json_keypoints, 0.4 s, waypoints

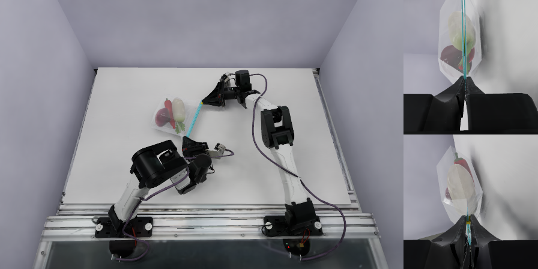R 541 6 51, 14 96 -25, -10 -24 -97, 8. L 339 85 52, 99 8 -13, -11 -22 -97, 3. Camera -170 29 967, 50 -1 -86, -1 -100 0
{"right": {"points": [523.7, -109.0, 81.3, 541.8, 9.3, 64.7, 539.2, 2.7, 37.9]}, "left": {"points": [221.0, 75.4, 67.7, 338.2, 82.9, 40.8, 340.7, 87.9, 62.6]}}

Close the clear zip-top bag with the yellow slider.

{"right": {"points": [523.6, -109.1, 80.9, 541.5, 8.2, 60.4, 539.5, 3.5, 41.1]}, "left": {"points": [221.0, 75.4, 67.9, 338.3, 83.1, 41.9, 340.6, 87.7, 61.6]}}
